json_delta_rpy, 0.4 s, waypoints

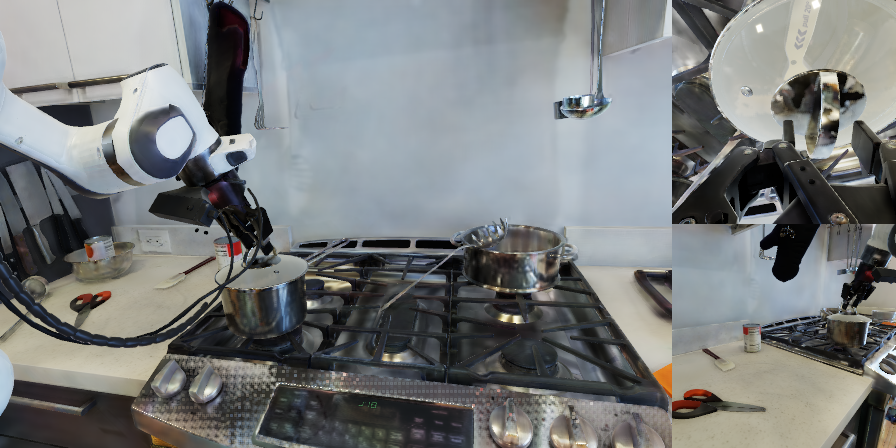R 24 -489 199, -2 -46 -89, 100 -5 0, 47. Camera -563 1 428, 61 -75 -26, -79 -61 -8

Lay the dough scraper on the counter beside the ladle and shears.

{"arm": {"position": {"x": 52.1, "y": 27.3, "z": 31.1}, "rotation": {"roll": 1.0, "pitch": -0.1, "yaw": 2.0}}}
